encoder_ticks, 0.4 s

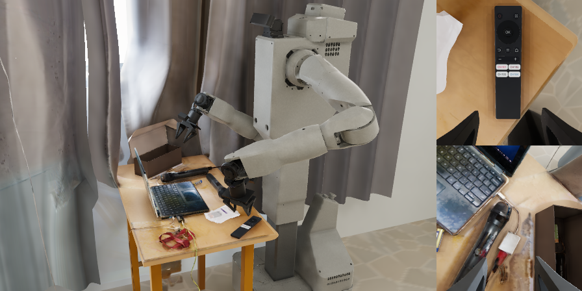R joints 9 5 -3 131 76 -45 85, 468 -186 200, 60 20 -78, 58 -78 25, 44. L joints 36 77 -62 -103 -9 -32 74, 402 399 99, -25 -18 -95, -58 82 0, 58. Camera 976 1694 874, -33 -88 -34, -94 35 0
2145,2104,2009,3542,2910,1536,3011,44,2457,2928,1339,873,1945,1686,2893,58

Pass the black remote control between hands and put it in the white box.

2146,2102,2012,3538,2904,1535,3003,45,2456,2926,1338,874,1941,1687,2890,59
